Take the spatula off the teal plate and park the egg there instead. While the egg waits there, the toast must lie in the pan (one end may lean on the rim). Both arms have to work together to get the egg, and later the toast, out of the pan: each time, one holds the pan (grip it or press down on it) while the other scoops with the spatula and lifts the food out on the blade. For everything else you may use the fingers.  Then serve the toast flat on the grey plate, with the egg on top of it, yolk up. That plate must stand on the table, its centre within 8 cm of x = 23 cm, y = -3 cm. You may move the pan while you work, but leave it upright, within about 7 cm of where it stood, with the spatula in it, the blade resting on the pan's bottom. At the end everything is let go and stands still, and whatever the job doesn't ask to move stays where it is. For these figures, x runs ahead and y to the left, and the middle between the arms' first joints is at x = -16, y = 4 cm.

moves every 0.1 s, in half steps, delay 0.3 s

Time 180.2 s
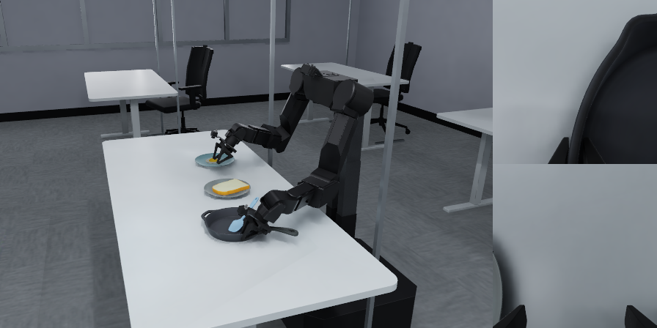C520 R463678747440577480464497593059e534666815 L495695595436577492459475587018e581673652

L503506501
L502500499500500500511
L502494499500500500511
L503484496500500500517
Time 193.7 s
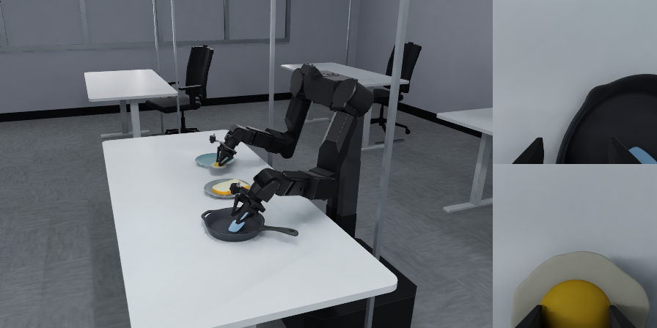C520 R466686752452586484468499595039e544673808 L490674590437577492459476588039e576666642

R524506420497486499500
R524508424499486498500e485504463
R521510423501486497500e482504462
R521510423501486497500
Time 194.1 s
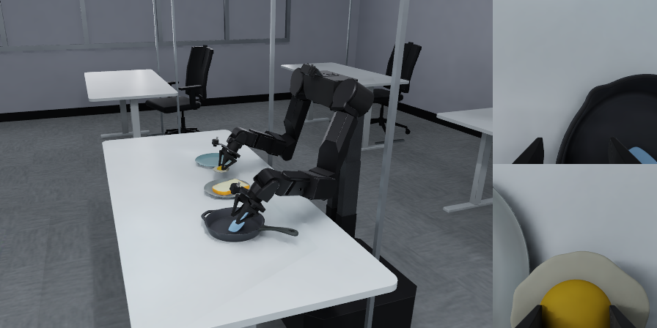C520 R470685738452585480460499592039e541674801 L490674590437577492459476588039e576666642

R522510421499488498500
R525512422501488497500
R525512422501486497500
R524512420501486497500
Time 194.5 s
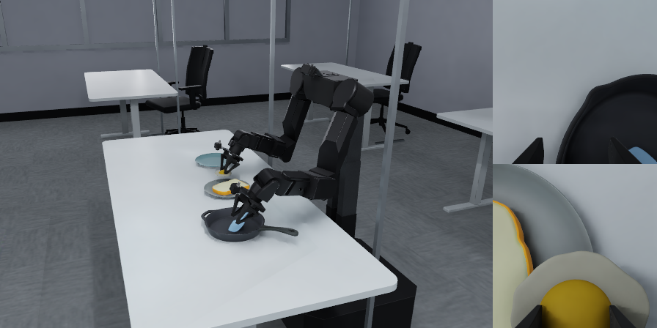C520 R473685725454585476452499588039e539675794 L490674590437577492459476588039e576666642

R520512435501488497500
R518516445501490497500e491498471
R514522456501492497500e491498477
R511528468501494497500
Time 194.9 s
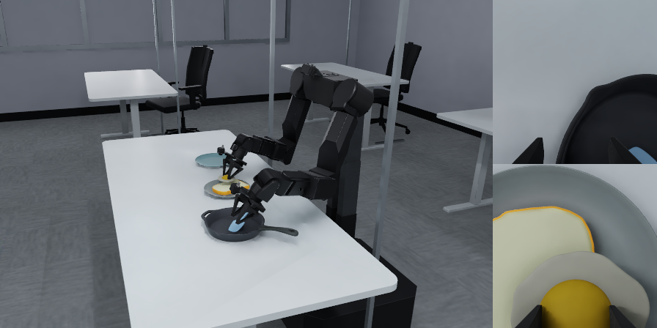C520 R477686711457586472445500583039e537675787 L490674590437577492459476588039e576666642

R508530480
R508528489
R512524492
R514518491
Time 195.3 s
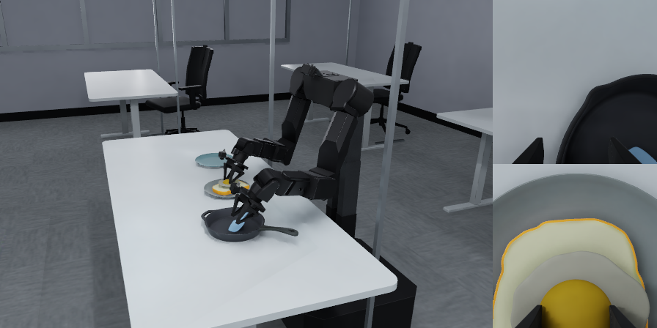C520 R477689706456585471443498582039e536675784 L490674590437577492459476588039e576666642

R513514489
R514514491500498496522
R514514491500498496522
R514514491500498496514
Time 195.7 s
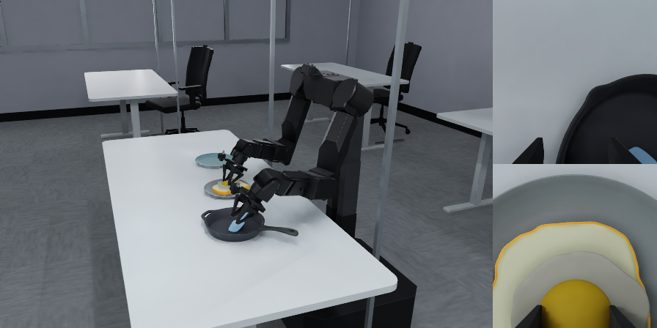C520 R477690706456585471443498582039e536675784 L490674590437577492459476588039e576666642

R514514491
R512512492
R507508497
R504506498
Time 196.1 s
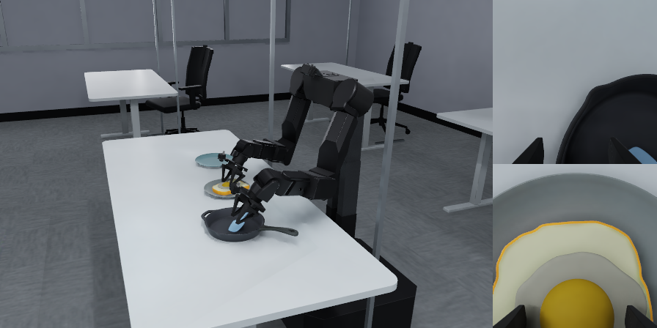C520 R478690706456585471443498582059e536675783 L490674590437577492459476588039e576666642

R504492498498500501500
R502480499497500504500
R495454509492500511500
R489432519488500517500
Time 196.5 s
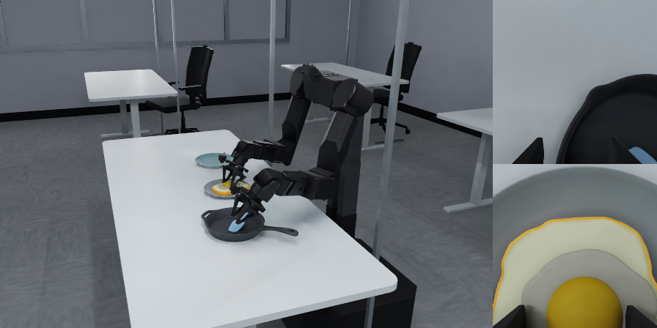C520 R478691705457586471442499582059e537675783 L490674590437577492459476588039e576666642

R476432543487502519500e487490551
R461448567489502519500e486486573
R458460578493502519500
R463464571493504517500
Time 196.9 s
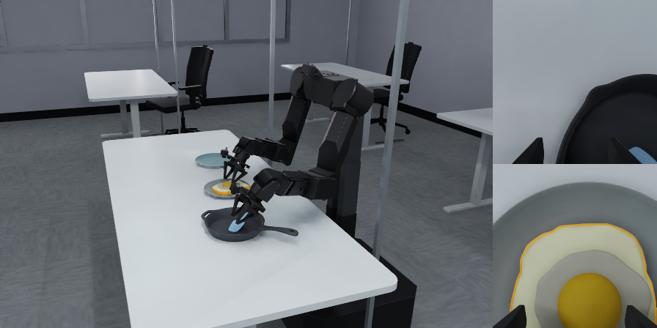C520 R479683706453581464441502581059e537675787 L490674590437577492459476588039e576666642

R470466559492502515500
R475470554493502514500
R479474543496502511500
R483478535495502509500
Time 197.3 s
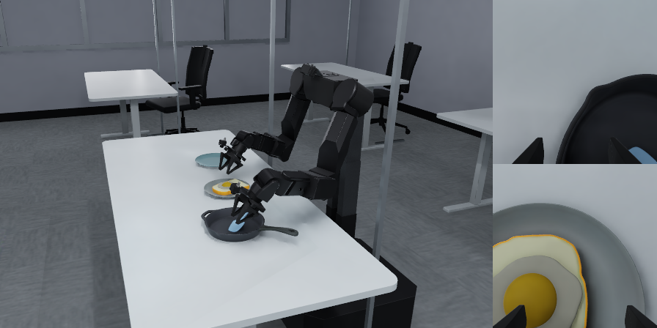C520 R472678718446574460441501581059e536673798 L490674590437577492459476588039e576666642

R483476528495502509500
R486480531499502507500
R486480527499502507500
R487482524497502508500
